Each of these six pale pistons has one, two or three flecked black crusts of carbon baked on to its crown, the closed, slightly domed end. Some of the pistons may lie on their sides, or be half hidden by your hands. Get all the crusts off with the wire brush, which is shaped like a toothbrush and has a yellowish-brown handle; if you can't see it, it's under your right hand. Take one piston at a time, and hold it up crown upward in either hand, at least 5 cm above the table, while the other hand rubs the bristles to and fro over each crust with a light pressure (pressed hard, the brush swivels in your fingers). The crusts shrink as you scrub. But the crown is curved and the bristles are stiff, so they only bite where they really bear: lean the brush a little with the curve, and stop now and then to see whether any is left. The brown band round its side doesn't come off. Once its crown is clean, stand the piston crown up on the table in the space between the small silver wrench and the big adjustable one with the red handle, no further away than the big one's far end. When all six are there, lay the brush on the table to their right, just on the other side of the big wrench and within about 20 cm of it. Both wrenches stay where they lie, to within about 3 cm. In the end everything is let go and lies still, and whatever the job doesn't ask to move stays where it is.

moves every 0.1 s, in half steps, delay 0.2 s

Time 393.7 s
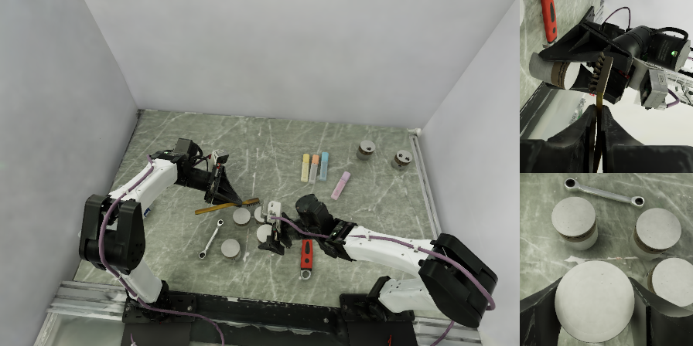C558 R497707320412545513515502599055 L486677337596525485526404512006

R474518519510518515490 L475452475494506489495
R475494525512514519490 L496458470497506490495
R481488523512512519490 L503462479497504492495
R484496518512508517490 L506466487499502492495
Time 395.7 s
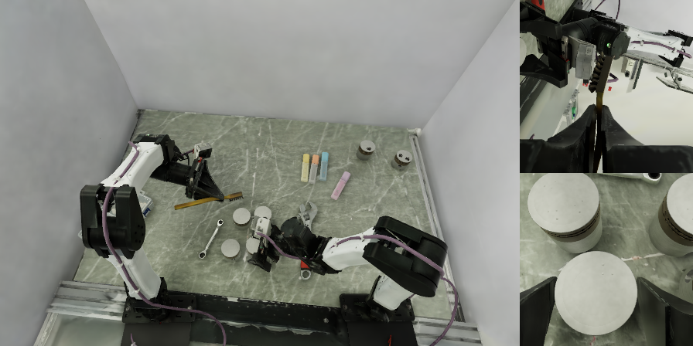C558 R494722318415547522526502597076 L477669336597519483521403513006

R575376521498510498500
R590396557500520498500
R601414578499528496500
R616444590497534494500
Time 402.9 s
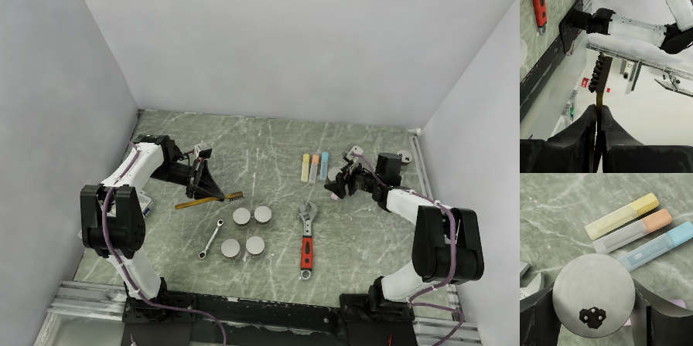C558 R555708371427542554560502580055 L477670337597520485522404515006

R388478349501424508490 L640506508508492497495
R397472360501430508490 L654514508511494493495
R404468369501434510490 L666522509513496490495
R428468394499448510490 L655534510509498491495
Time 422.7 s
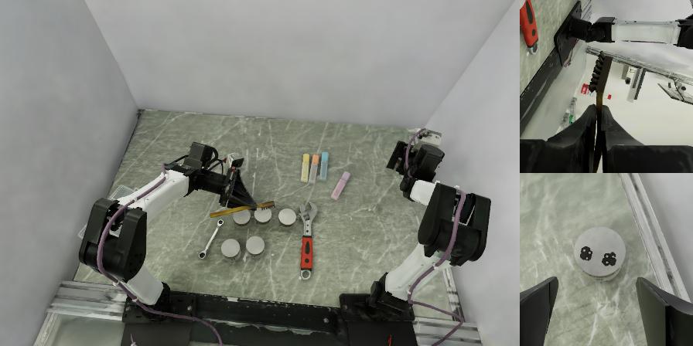C558 R627710395533544583593501462076 L498677333596519481522404515006

R522562548
R517546536502500500500
R511526521
R508516515502500498500
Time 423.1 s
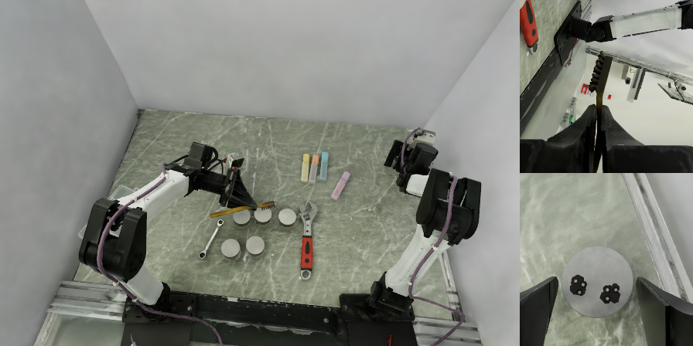C558 R630720402533546583593501462076 L498677333596519481522404515006

R507510511
R505508509
R505512509
R505512507
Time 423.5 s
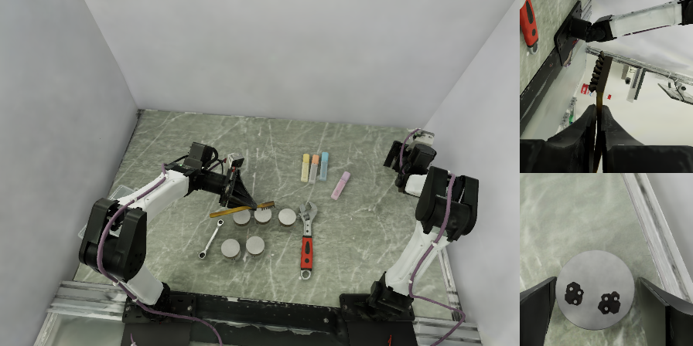C558 R631721404534545583592501462076 L498677333596519481522404515006

R505512507
R505512507
R503510506498498500460
R502506502500498500460
R502502500500500500460
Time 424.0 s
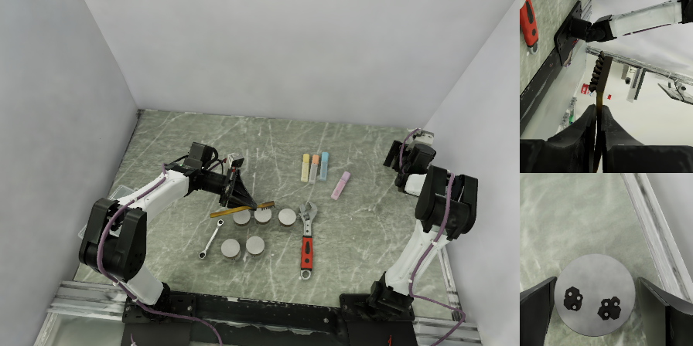C558 R631722404534545583592501462071 L498677333596519481522404515006

R502500500500500500460
R500500500500500500460
R500500500500500500460
R494496497496496501490
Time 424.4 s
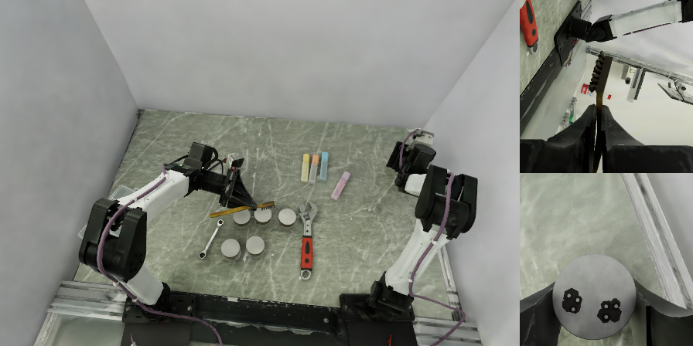C558 R632723405534545583592501462055 L498677333596519481522404515006

R487490494492492503490
R464456485494478503490
R440424475496466502490
R408398455498450502490
R386378444506440499490
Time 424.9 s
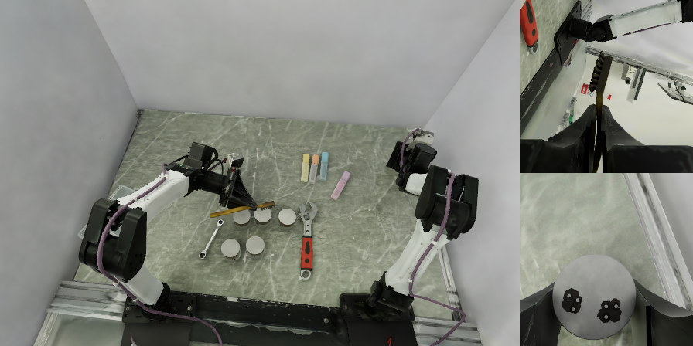C558 R631722404530547583594501465055 L498677333596519481522404515006

R370392432510432499490
R359420423508428501490
R352452416502426502490
R350466413500424502490
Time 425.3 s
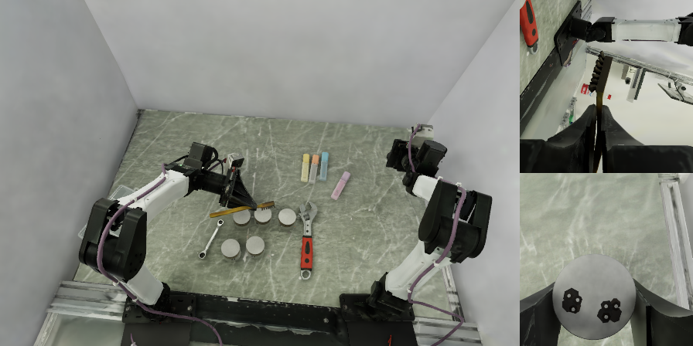C558 R618707397510544589599502488055 L498677333596519481522404515006

R349470411502424502490
R343472411504422501490
R341480410504420503490
R341488408504420503490
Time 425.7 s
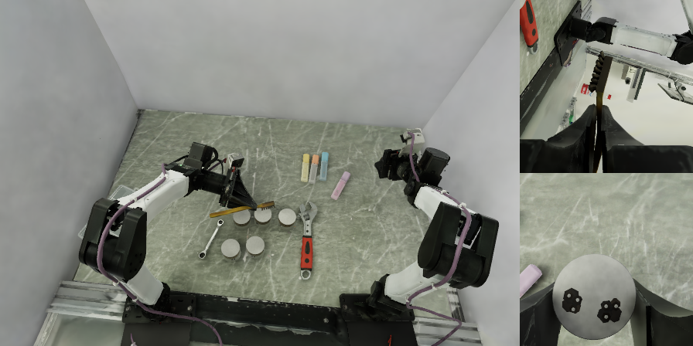C558 R602702386483544588598502518055 L498677333596519481522404515006

R344496403502420504490
R346498399502422504490
R348498397503422506490
R349500394503422506490
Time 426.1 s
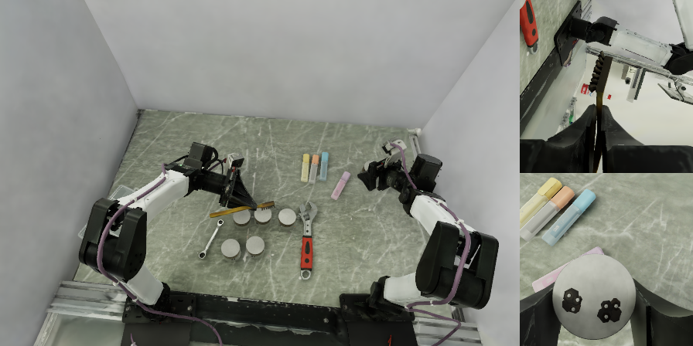C558 R583700375455542579587501549055 L498677333596519481522404515006

R353504394503422506490
R355506392501422506490
R357508389501424508490 L503498510502498500495
R358506387499424508490 L506494517504496499495
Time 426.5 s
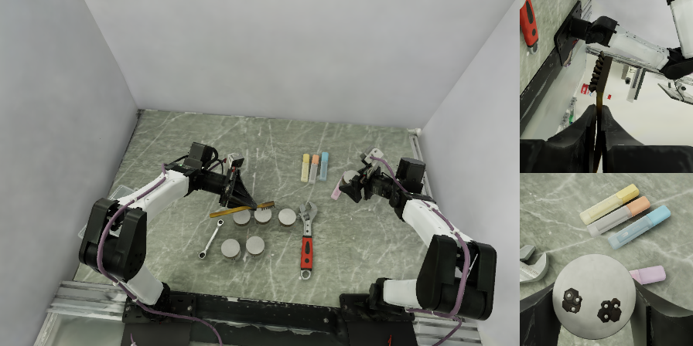C558 R565700365432541561566499575055 L498677333596519481522404515006

R362506387499426508490 L525492519506494499495
R368506386497426508490 L542488517508492499495
R377506393497430508490 L565498504506496499495
R386506400493434509490 L584506491504502498495
